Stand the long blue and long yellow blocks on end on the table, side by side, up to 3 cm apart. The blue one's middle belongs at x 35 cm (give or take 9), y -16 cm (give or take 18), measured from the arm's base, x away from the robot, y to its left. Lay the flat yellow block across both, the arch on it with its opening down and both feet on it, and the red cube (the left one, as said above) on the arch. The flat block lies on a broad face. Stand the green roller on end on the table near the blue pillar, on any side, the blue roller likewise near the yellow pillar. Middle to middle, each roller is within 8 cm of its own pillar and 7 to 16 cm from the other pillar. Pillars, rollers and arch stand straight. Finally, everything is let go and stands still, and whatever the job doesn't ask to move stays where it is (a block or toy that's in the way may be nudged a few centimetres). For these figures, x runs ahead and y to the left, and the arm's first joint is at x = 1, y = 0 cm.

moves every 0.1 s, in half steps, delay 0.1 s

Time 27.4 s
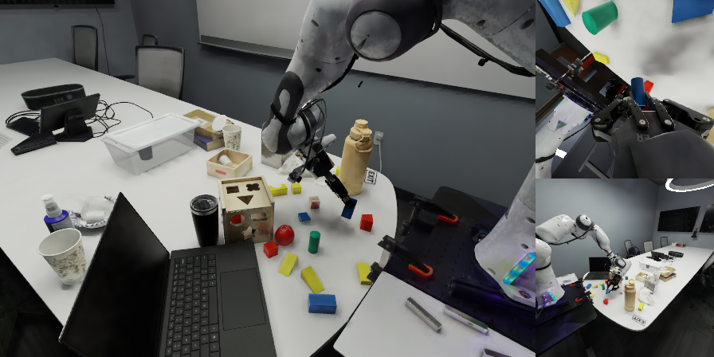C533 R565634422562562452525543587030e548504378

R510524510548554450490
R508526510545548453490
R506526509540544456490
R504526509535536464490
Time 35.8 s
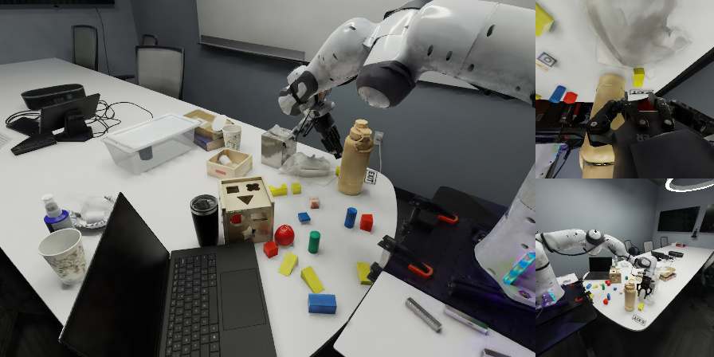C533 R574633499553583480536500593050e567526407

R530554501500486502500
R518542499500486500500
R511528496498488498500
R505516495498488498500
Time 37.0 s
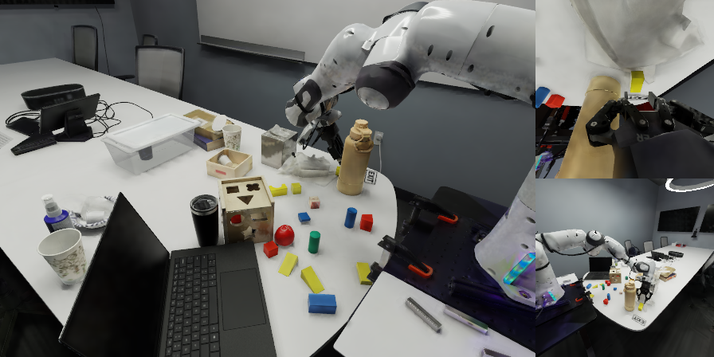C533 R577639499553583483530500595050e566527407

R504500503
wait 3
R502526502
R502552500
R502566500
R497572504
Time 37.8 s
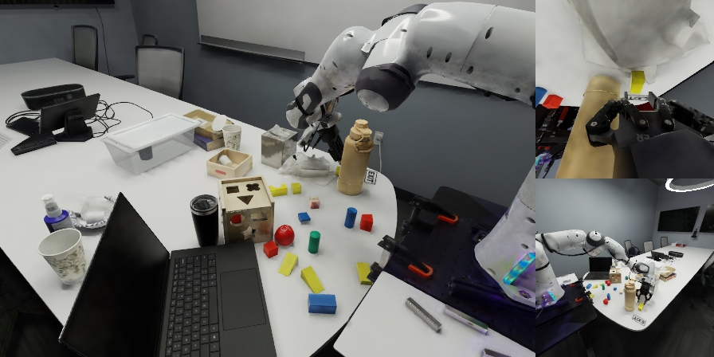C533 R579643498555582484529500596050e567530407

R491554504
R486534508501506504500
R482518509503508505500
R481508507503508507500
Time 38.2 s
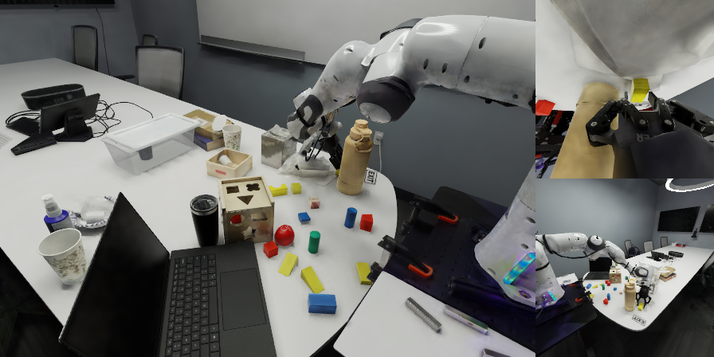C533 R580648498556581485527500596050e568534407

R481506503501508506500
R484506501501508506500
R486506499501508504500
R492504497500506502500
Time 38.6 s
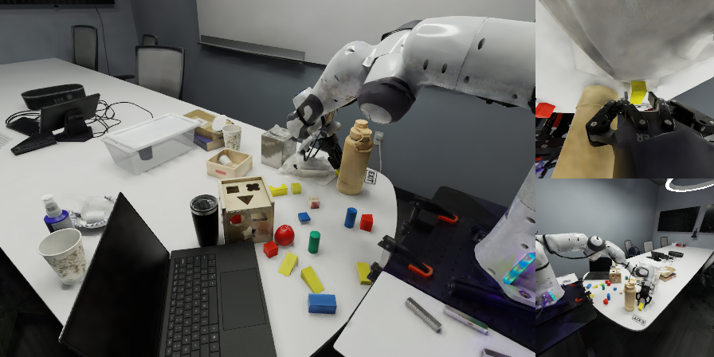C533 R578648500554583485529499596050e569534408

R495504495
R497502493
R499502494
hold
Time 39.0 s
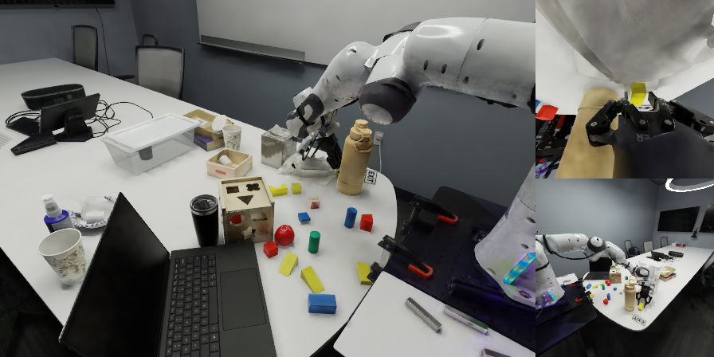C533 R577649499553583484531499595050e570535409

hold
hold
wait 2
R502498500500500500460
R500498500500500500460
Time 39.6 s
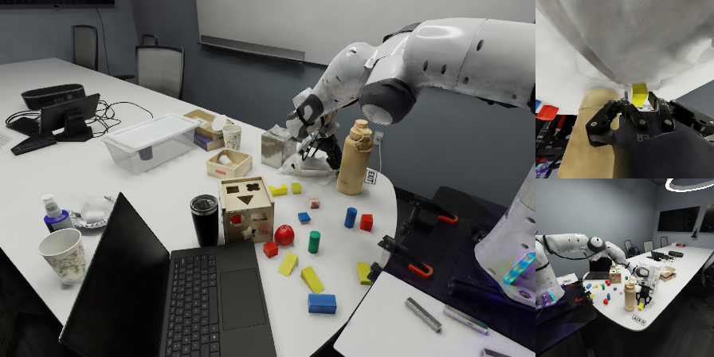C533 R577649499553583483531500595048e570535409

R502498500500500500460
R502498500500500500461
R502498500500500500470
R502498500500500500470
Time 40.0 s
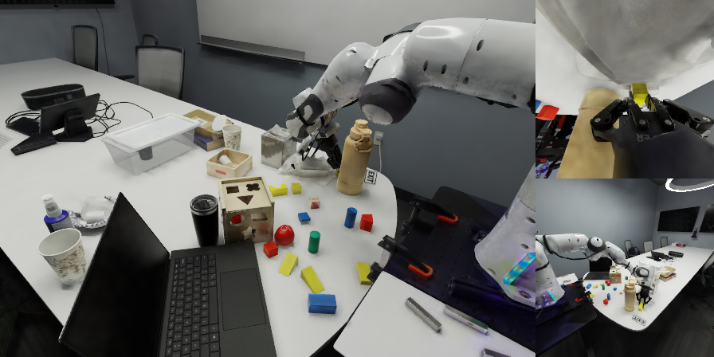C533 R577649499553583483531500595030e570535409

R502498500500500500470
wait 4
R500482498
R500464498
R501442496
R499426494
R489412492
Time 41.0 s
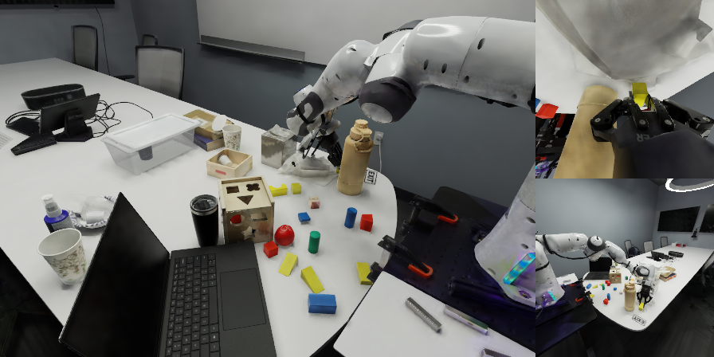C533 R578645501554583484531497595030e569532408

R481404493
R453402490495498503490
R431402490496498501490
R405420465489494502490e484454485
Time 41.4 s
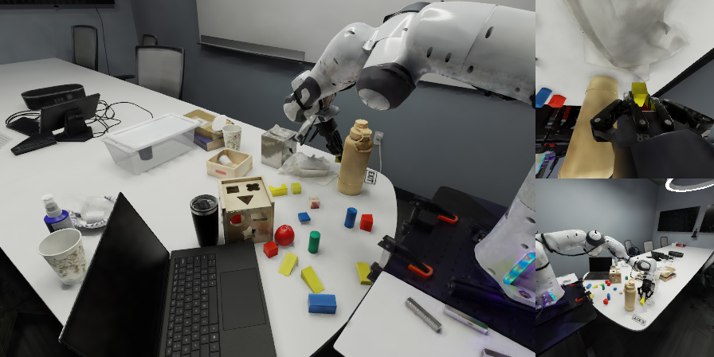C533 R573632501553583484532498595030e566526407

R386436445486490501490e481464482
R390460421468476506490
R401476405455464510490
R427488397444452516490
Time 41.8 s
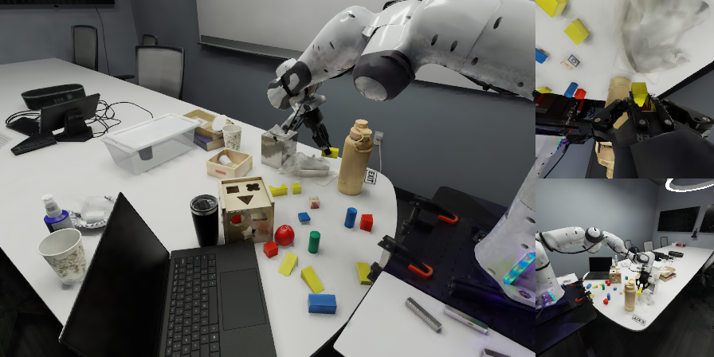C533 R555625490551583477525512596030e563521404

R445492399438448519490
R462492398437444523490
R470492397436444527490
R480492397437444531490
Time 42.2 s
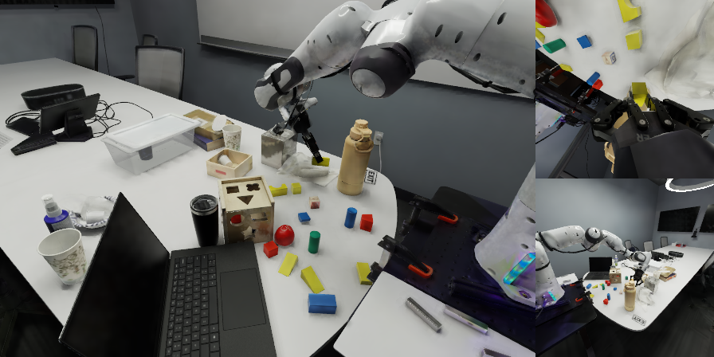C533 R547626474549579464498543590030e562520403

R489492394437444533490
R497492392439444534490
R501490391441442536490
R508490390441442536490
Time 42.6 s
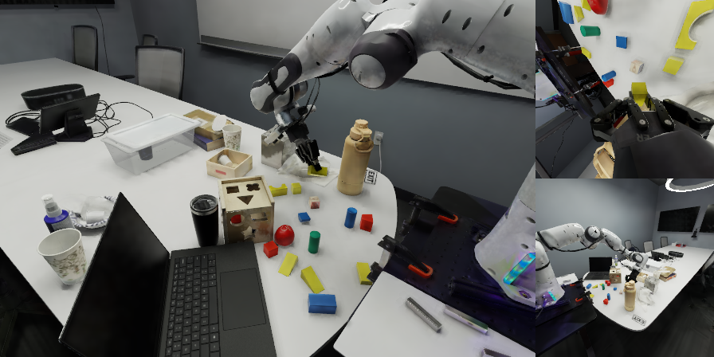C533 R543628459547575453467564569030e561516401

R512490390442442538490
R517492393444442541490
R521492396446440541490
R526496403449440544490
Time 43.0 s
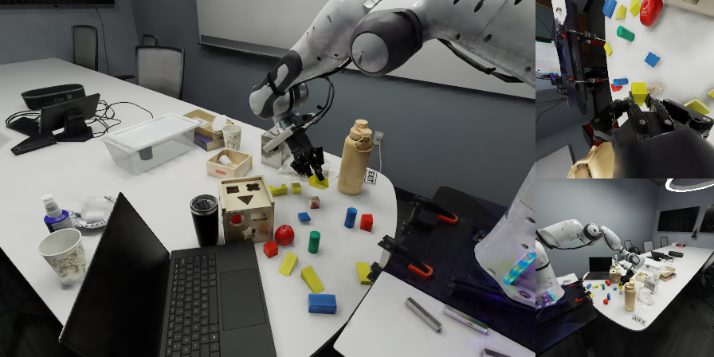C533 R544629443546568443439571535030e560511399

R527500407451440546490
R530504414453442548490
R533506419455442549490
R536508425454442551490
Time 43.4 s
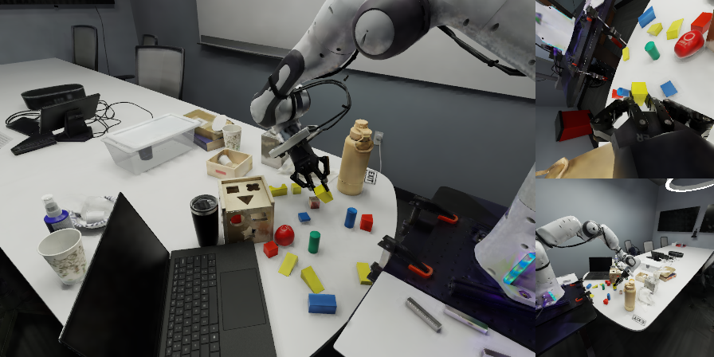C533 R546630429547563438419559498030e560506398

R539512430456440551490
R540516436458440551490
R541522442458440551490
R537528454462442550490
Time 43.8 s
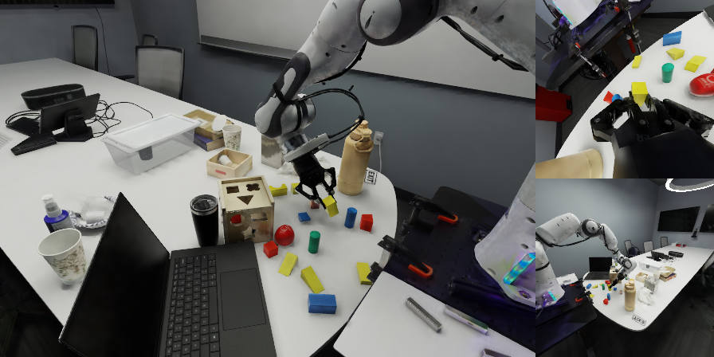C533 R550633419549559436413533464030e562503399

R535534464465446547490
R528540479470452541490
R522544490476458534490
R514536501486470524490
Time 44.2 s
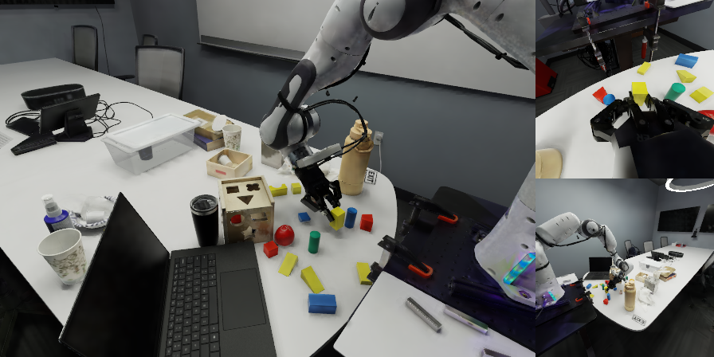C533 R554639412551558436420505440030e563503400

R509528508495480515490
R506520511501486508490
R504514513503490507490
R504512513503490505490
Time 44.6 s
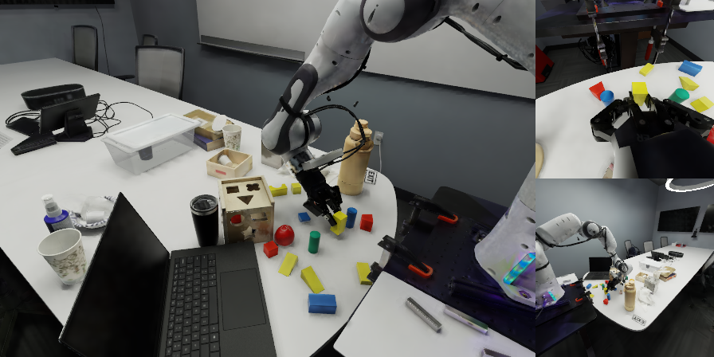C533 R554640412552557437422500437030e563503401

R504512513505492505490
R504510509504494503490
R503506505
R504502501
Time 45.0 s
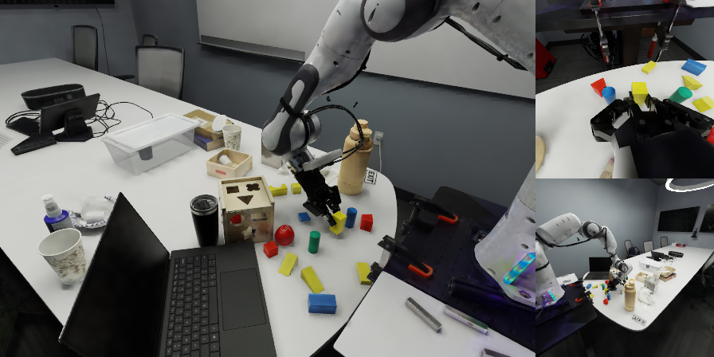C533 R554642414553559439425500434030e564504401

hold
hold
hold
hold
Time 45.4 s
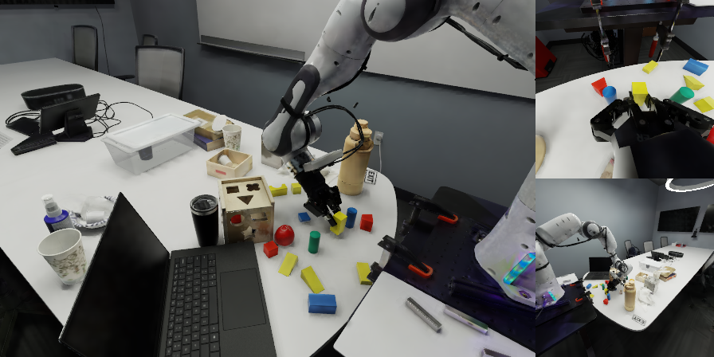C533 R555642414553559439425500434030e564504402

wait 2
R500504502
R499510504498500498490
R499516504
R499518506496498497490
R497522508
R494522509
R495518507
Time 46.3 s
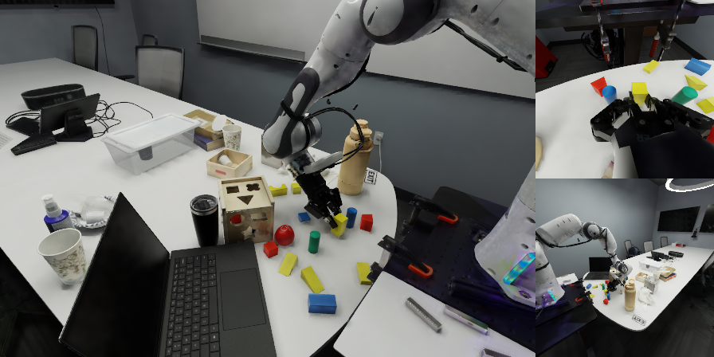C533 R555644413554559439425500434030e564505402

R495512507
R495508507
R495504507
R495504507
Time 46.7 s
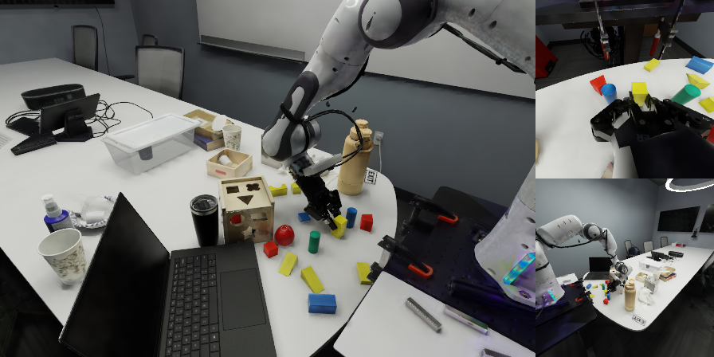C533 R555645414554559440425500434030e563507402

R495502505
R497502504
hold
hold
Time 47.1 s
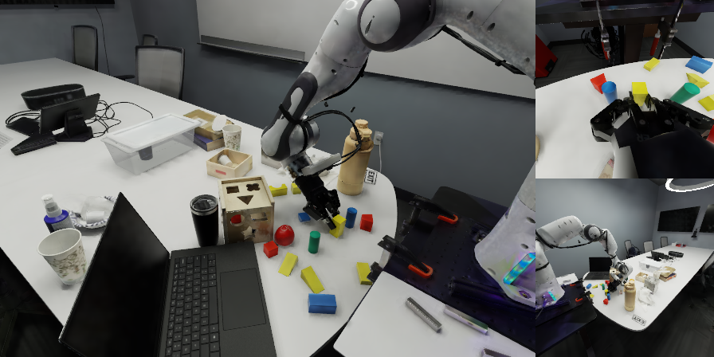C533 R555645414554558439425500433030e563508402

hold
hold
hold
hold
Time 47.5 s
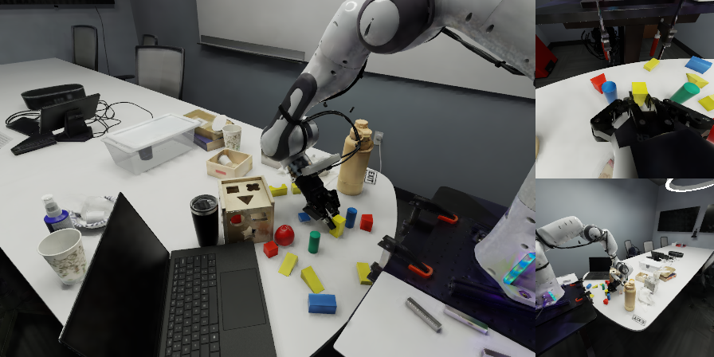C533 R555645414554558439425500433030e563509402

R500502500500500500517
R500502500500500500517
R500502500500500500517
R500500500500500500511
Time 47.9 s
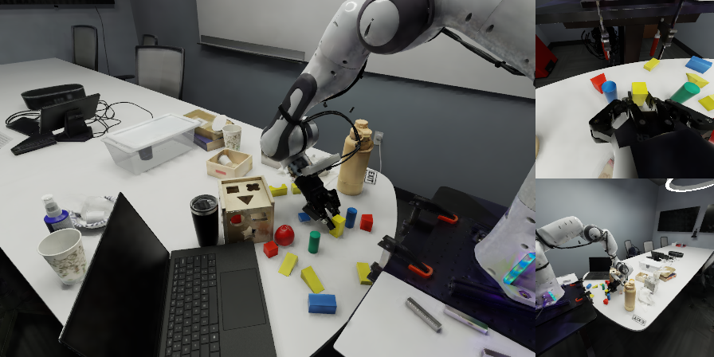C533 R554646414554558439425500433044e563509402

hold
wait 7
R500480498
R500464498
R500448498
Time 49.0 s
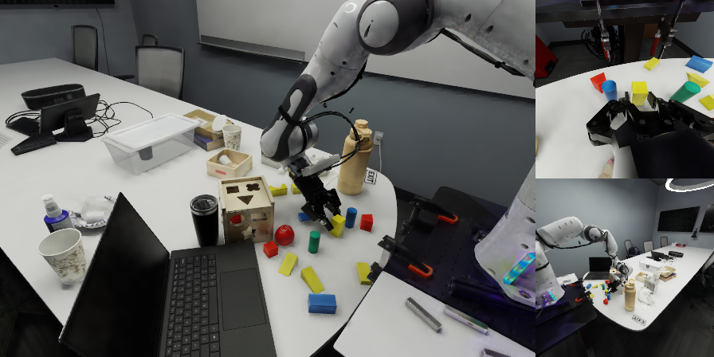C533 R554645415554558439425500433047e563508402

R503434494
R508426491
R510422490
R508410477498490498500
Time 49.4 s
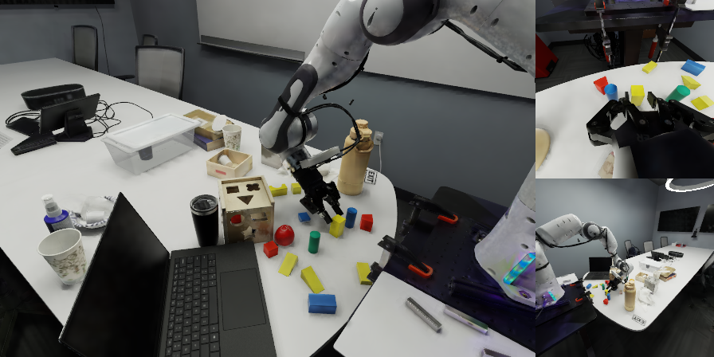C533 R553638416554558439425499433047e564503401

R506400467497480495500
R494396430495460493500
R482398397496444491500
R472416363496432489500
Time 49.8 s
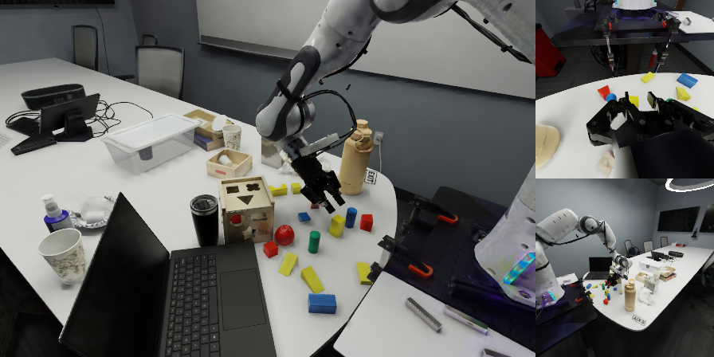C533 R551626411563556446435498424047e563495396

R468434342498426489500
R469458334500428490500
R471474336502432490500
R473494345504440491500
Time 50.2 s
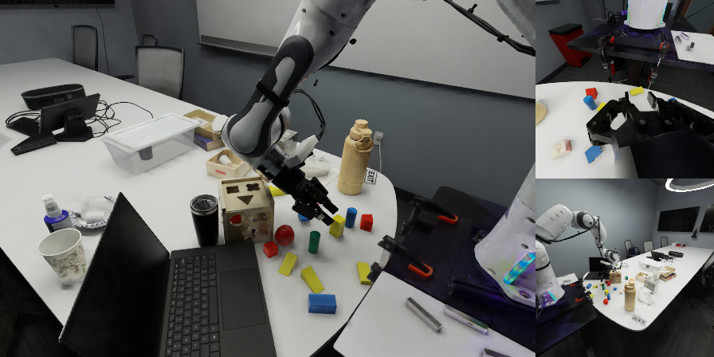C533 R542619383582552475472497404047e555488379

R472508353505446493500
R473530367505460495500
R473550377507472495500
R477572402507486495500
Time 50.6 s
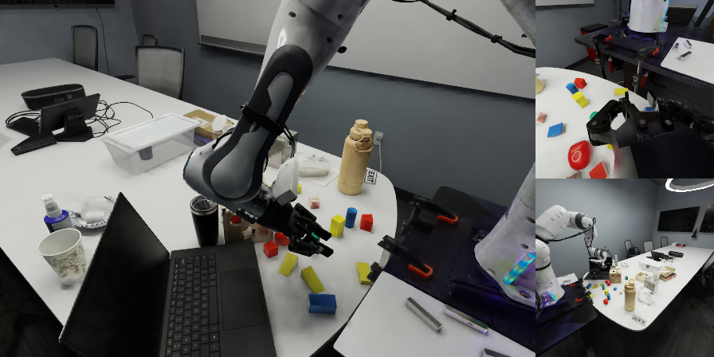C533 R537621363586551493494497400047e549490367

R477590425507494497500
R480598454506500499500
R485598471506504499500
R488574486506504499500
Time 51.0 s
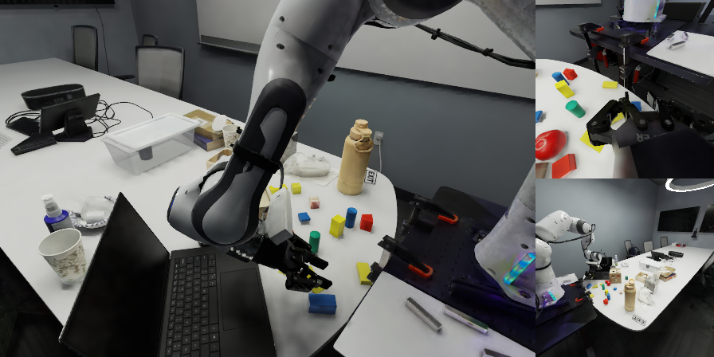C533 R535631354587550497498497400047e545498362

R491550492506504499500
R491530496506504501500
R492516497506502501500
R494512497508502501500e495506483
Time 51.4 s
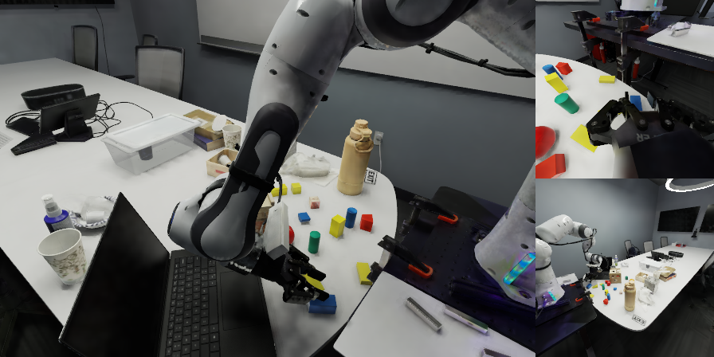C533 R534636353587550496497497400047e543503362

R496510497506502501500e495506483
R498510498506502501500
R501510496
R501508494
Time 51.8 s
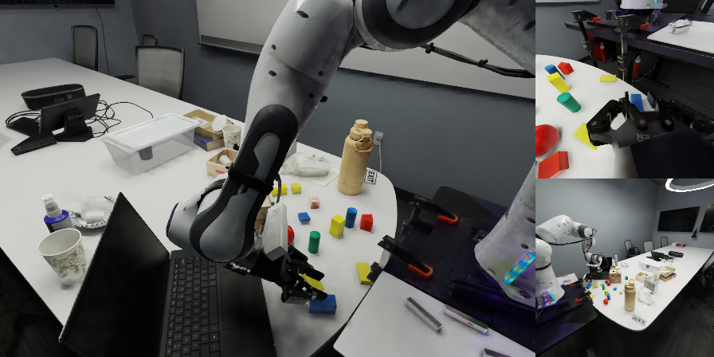C533 R534637354587550498497500400047e542504361

R501504492
R499500494
hold
hold
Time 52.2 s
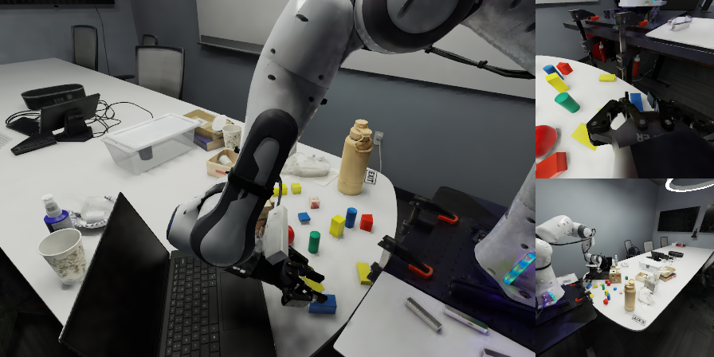C533 R534637353586550497496500400047e542504360

hold
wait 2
R510516500
R516534499
R516550499
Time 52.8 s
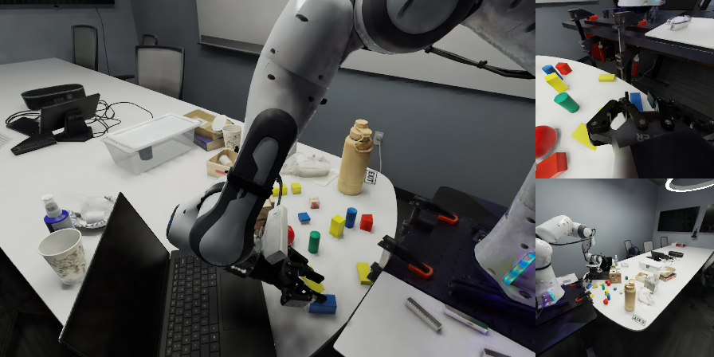C533 R535639353586550496495500400047e542506360

R516558499
R510554500
R502548502
R497532504
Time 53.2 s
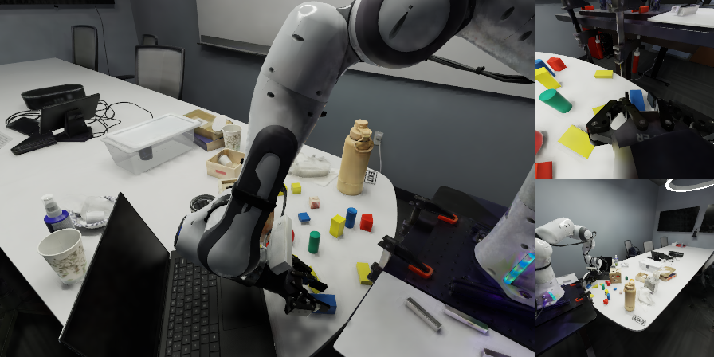C533 R537646352586550495495500400047e541509360

R495520503
R495510503
R495504503
R497502504
